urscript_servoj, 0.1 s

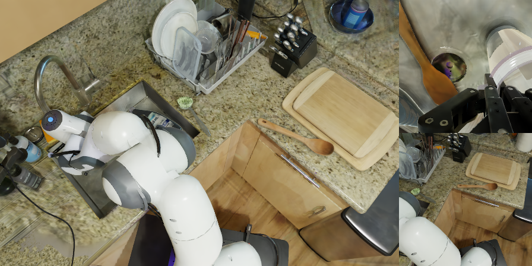R joints 35 39 23 -103 -38 143 66, 396 554 -9, 19 4 -98, -25 97 -1, 7. Camera 1 32 1081, 44 8 -90, 18 -98 0
servoj([0.6035, 0.6881, 0.4064, -1.7934, -0.6588, 2.4878, 1.1529])
rq_move(235)

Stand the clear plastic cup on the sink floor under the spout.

servoj([0.6123, 0.6923, 0.4030, -1.7844, -0.6811, 2.4998, 1.1763])
rq_move(254)
